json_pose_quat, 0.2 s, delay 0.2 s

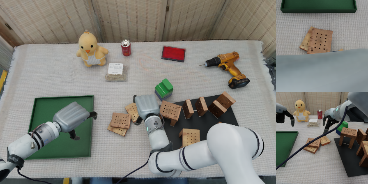R 448 -10 136, 1 60 -80, 100 0 1, 85, tips -23 76 141, -27 148 150, -37 81 95, -41 87 70, -53 92 57. L 377 184 188, -21 -24 -95, 80 -60 -2, 84, tips 0 75 139, 12 149 148, 23 82 97, 37 84 82, 59 86 88. Camera 197 -27 902, 41 1 -91, -3 -100 -2
{"right": {"position": [0.448, -0.010, 0.136], "rotation": [0.222, -0.668, -0.673, -0.228], "gripper": 0.085, "thumb": [-0.023, 0.076, 0.141], "index": [-0.027, 0.148, 0.150], "middle": [-0.037, 0.081, 0.095], "ring": [-0.041, 0.087, 0.070], "little": [-0.053, 0.092, 0.057]}, "left": {"position": [0.377, 0.184, 0.188], "rotation": [0.063, 0.882, 0.442, -0.150], "gripper": 0.084, "thumb": [0.000, 0.075, 0.139], "index": [0.012, 0.149, 0.148], "middle": [0.023, 0.082, 0.097], "ring": [0.037, 0.084, 0.082], "little": [0.059, 0.086, 0.088]}}

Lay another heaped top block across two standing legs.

{"right": {"position": [0.450, 0.035, 0.116], "rotation": [0.214, -0.694, -0.646, -0.236], "gripper": 0.090, "index": [-0.028, 0.147, 0.150]}, "left": {"position": [0.378, 0.246, 0.196], "rotation": [0.083, 0.832, 0.528, -0.144], "gripper": 0.090, "thumb": [0.000, 0.076, 0.139]}}
